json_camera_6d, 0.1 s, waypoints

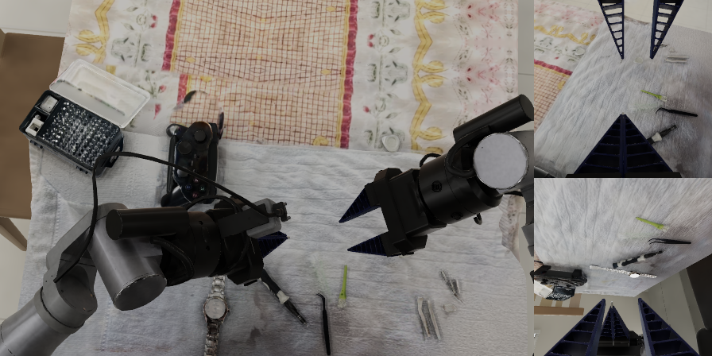R 125 84 969, -60 37 71, 26 93 -26, 43. L 22 90 972, 74 -1 68, 27 92 -28, 3. Camera 1104, 0 -29 -96
{"right": {"position": [0.125, 0.084, 0.969], "rotation": [0.757, -0.025, 0.653, 0.259, 0.929, -0.265], "gripper": 0.043}, "left": {"position": [0.022, 0.090, 0.972], "rotation": [0.619, -0.390, -0.682, 0.273, 0.921, -0.279], "gripper": 0.003}}

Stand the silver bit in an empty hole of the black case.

{"right": {"position": [0.132, 0.075, 0.978], "rotation": [0.765, -0.131, 0.631, 0.365, 0.895, -0.257], "gripper": 0.044}, "left": {"position": [0.005, 0.082, 0.976], "rotation": [0.619, -0.465, -0.633, 0.390, 0.881, -0.266], "gripper": 0.000}}
